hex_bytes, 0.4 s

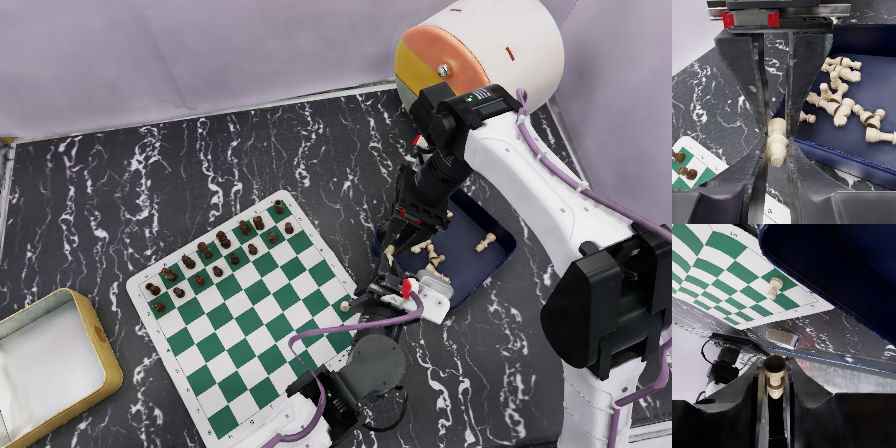R 88 631 243, -41 88 -24, 89 34 -31, 15. L 79 617 205, 32 9 94, 88 34 -33, 14. Camera 754, 0 92 40, 100 0 0

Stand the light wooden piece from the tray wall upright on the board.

800800800800800800A5E8068058028037F9806FFF
